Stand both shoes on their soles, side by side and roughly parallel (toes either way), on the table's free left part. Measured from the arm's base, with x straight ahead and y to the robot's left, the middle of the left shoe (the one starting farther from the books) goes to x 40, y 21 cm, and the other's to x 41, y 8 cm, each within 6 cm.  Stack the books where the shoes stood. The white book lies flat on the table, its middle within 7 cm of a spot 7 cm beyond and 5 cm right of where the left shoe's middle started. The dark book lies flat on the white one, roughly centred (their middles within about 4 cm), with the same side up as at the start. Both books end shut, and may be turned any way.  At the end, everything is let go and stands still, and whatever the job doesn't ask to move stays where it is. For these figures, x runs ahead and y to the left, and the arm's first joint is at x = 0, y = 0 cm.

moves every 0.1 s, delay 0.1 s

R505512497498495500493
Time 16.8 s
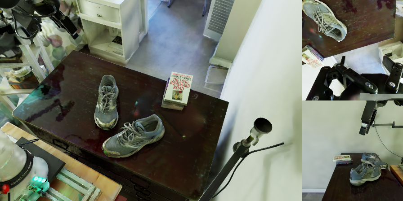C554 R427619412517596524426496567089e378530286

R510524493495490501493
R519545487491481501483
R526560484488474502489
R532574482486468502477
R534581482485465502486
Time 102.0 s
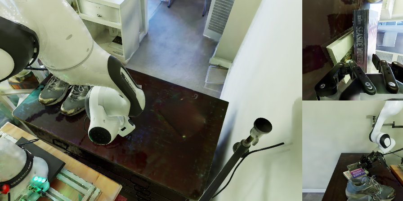C554 R472691389512559580509419558046e435541319

R495460470
R494442473502499500530
R493429475501499500530
R492433478501499501540
R491442481500500501531
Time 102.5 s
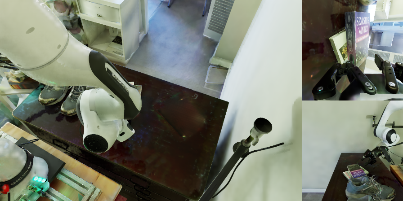C554 R473679380511558581507418557062e424534314

R491461486500500501522
R491478489500500501514
R492490492500500502505
R493496495500499503500
R495498496500499503500
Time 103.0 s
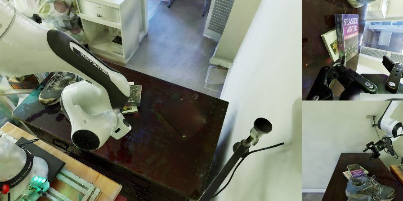C554 R472668377513558581506418557089e406528311

R497498497500499503500
R499497497
R500497498
R500497499
hold
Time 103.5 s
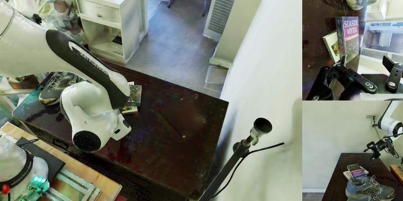C554 R471667376511558581508418557089e406528311

hold
hold
hold
hold
hold
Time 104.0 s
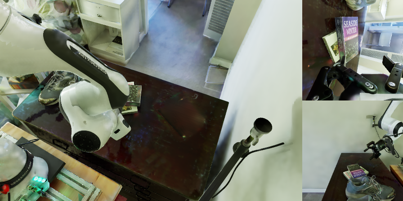C554 R471667376511558581508418557089e405528311

hold
hold
hold
hold
hold
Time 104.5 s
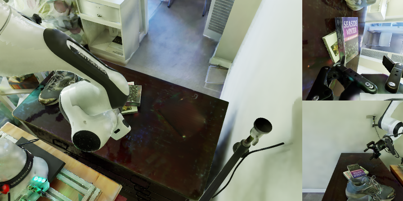C554 R471667376511558581508419557089e405528311

hold
hold
hold
hold
hold
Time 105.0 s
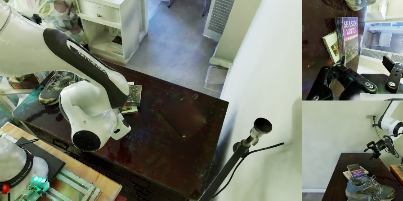C554 R471667376511558581508419557089e405528311

hold
hold
hold
hold
hold
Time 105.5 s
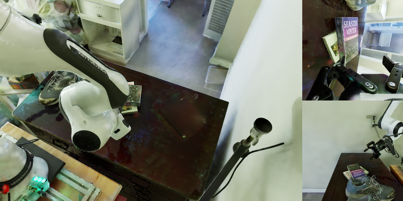C554 R471667376511558581508419557089e405528311

done
